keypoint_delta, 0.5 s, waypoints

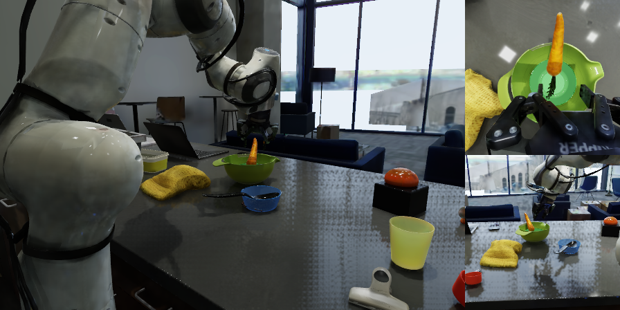R 74 220 1096, -8 89 45, 99 14 -10, 64. Camera 362, 0 23 97, 100 2 0

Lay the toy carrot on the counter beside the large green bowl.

R499501521498495510506498505
